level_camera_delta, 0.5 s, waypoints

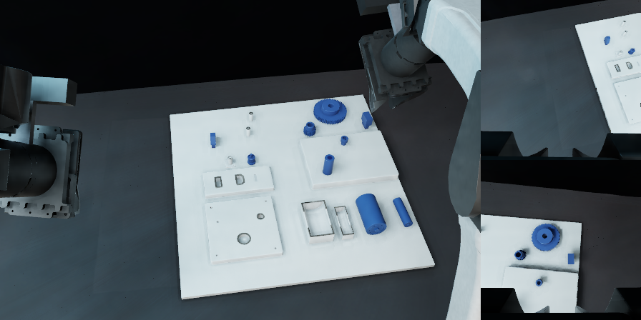R 222 584 612, -13 86 49, 97 1 23, 30. L -232 530 378, 7 79 61, 99 0 -11, 30. Camera 708, -1 76 65, 100 2 0

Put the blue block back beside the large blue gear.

R502487497503501499501 L500500500500500500500
